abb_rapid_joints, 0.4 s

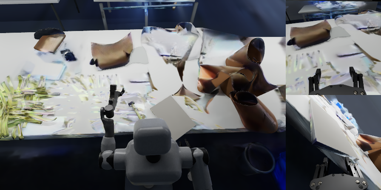R joints -58 9 8 -95 -47 -40 -32, 207 -276 12, 99 12 -7, 13 -68 72, 45. L joints -11 12 -2 -115 -13 53 -6, 572 231 245, 95 -14 -29, -15 -99 0, 72. Camera -177 43 1282, 55 -1 -83, -2 -100 -1
T_ROB_R: MoveAbsJ [-58.2,9.2,7.7,-94.9,-47.2,-39.5,-32.1], vmax, fine, tool0;
T_ROB_R: g_MoveTo 45.1;
T_ROB_L: MoveAbsJ [-11.4,11.8,-1.8,-115.3,-12.5,53.1,-5.8], vmax, fine, tool0;
T_ROB_L: g_MoveTo 72.4;

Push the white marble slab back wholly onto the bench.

T_ROB_R: MoveAbsJ [-61.7,12.7,5.4,-100.9,-22.5,-36.0,-20.1], vmax, fine, tool0;
T_ROB_R: g_MoveTo 45.7;
